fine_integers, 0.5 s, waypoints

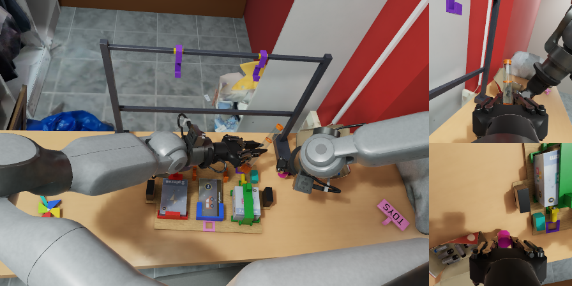R 420 -172 44, 34 -14 -93, 37 93 0, 29. L 440 -74 163, 17 -95 -26, -95 -23 21, 21. Camera 15 232 873, 53 -20 -83, -16 -98 14
41977,-17179,4381,5155,27175,-1035,2875,43999,-7416,16346,16429,-10932,10515,2073

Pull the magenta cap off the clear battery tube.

41034,-16670,3050,4896,27269,-1009,1818,43998,-7418,16329,16437,-10934,10518,822
